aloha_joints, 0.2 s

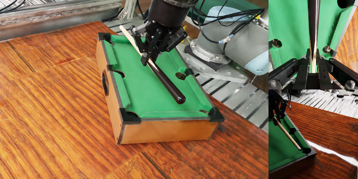R joints -9 -103 114 -98 -97 -73, 377 7 126, -6 -13 -99, 92 -40 0, 15. Camera 827 298 441, -66 -45 -61, -68 70 21
[-0.159, -1.799, 1.983, -1.704, -1.701, -1.280, 0.18]

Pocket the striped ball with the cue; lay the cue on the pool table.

[-0.118, -1.835, 2.040, -1.728, -1.734, -1.335, 0.00]
